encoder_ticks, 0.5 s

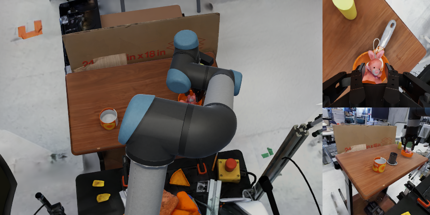R joints -200 -54 93 -125 -99 26, 626 -131 57, -12 -12 -99, -71 -68 17, 42. Camera -124 81 1364, 48 -6 -88, -13 -99 0
-233,1430,3112,629,923,2343,42

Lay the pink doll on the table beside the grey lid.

-233,1435,3115,620,923,2342,42
